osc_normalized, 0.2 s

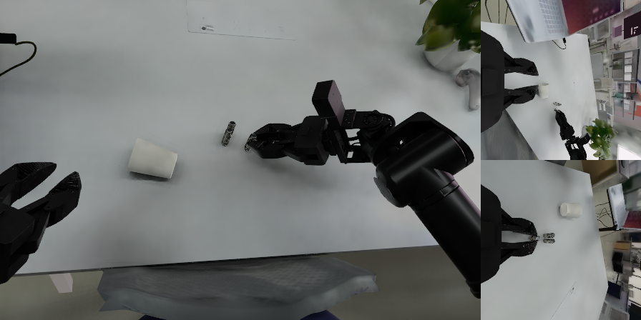R 530 -17 39, 35 66 -67, 88 -47 0, 14. L 383 310 216, 73 -34 -59, -42 -91 0, 25. Camera 171 201 701, 42 -24 -88, -11 -97 22

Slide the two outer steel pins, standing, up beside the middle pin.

[0.041, 0.086, -0.001, -0.001, 0.002, 0.015, 1.00, 0.000, 0.000, 0.000, 0.000, 0.000, 0.000, 0.46]
